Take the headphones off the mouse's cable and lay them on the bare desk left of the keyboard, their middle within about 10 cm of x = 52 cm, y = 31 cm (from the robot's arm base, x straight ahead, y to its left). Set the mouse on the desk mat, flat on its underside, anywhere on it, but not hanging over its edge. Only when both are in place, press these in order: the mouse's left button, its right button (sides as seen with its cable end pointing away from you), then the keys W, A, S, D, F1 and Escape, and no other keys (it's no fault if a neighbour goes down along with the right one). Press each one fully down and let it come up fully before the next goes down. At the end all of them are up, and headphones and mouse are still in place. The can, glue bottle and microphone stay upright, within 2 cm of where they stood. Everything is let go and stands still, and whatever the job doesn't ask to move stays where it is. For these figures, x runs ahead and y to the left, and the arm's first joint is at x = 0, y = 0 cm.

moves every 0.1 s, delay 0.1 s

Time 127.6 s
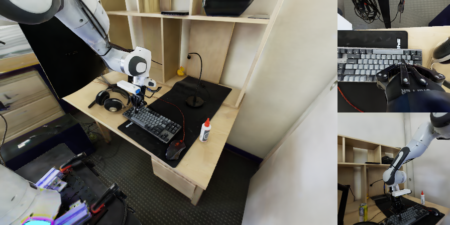C540 R451631402479594473421500561000e426495332

R499509500
R499509499
R499507499
R499505499
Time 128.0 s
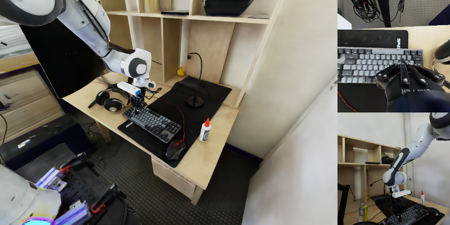C540 R451632402479594473421500561000e426496333

R499504499
R499504499
R499504499
R499504499
R499504499
R499504499
R500495501
R500486502
R500478502
R500471501
R502472512
R503475522
